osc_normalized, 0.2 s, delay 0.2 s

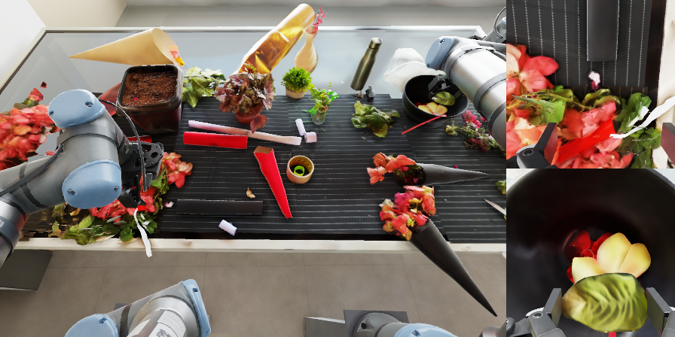R 738 -634 125, 19 -6 -98, -12 -99 4, 75. L 354 315 143, 0 0 -100, -100 -1 0, 88. Camera 74 9 744, 50 2 -86, 3 -100 -1

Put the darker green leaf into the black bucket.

[-0.013, -0.001, 0.007, 0.001, 0.006, 0.007, -0.47, 0.000, 0.000, 0.000, 0.000, 0.000, 0.000, -1.00]
